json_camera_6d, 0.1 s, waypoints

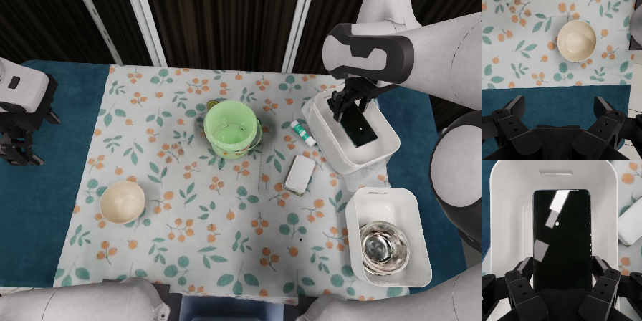R 301 -131 826, 6 60 80, -91 36 -20, 70. L -389 -39 599, -4 42 91, -9 90 -42, 85. Camera 838, 2 -37 -93
{"right": {"position": [0.301, -0.131, 0.826], "rotation": [0.406, 0.717, -0.566, -0.912, 0.357, -0.201], "gripper": 0.070}, "left": {"position": [-0.389, -0.039, 0.599], "rotation": [0.996, 0.092, -0.003, -0.085, 0.904, -0.418], "gripper": 0.085}}

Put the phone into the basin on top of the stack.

{"right": {"position": [0.309, -0.102, 0.892], "rotation": [0.399, 0.714, -0.576, -0.913, 0.368, -0.176], "gripper": 0.030}, "left": {"position": [-0.388, -0.039, 0.599], "rotation": [0.996, 0.093, -0.003, -0.086, 0.904, -0.418], "gripper": 0.085}}
